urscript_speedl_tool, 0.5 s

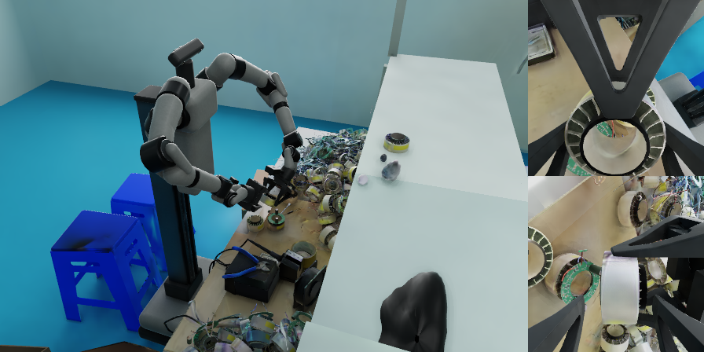R -4 961 1255, 56 63 54, 46 -78 42, 54. L 23 981 1278, -54 64 -54, -70 1 71, 67. Camera 1097, 0 57 83, 100 0 0

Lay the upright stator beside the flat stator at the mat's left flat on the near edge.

speedl(in_tool([-0.061, 0.007, -0.041, 0.07, -0.13, 0.38]), a=5) # right
rq_move(101) # right
speedl(in_tool([-0.010, 0.025, -0.001, 0.07, -0.18, -0.12]), a=5) # left
rq_move(111) # left
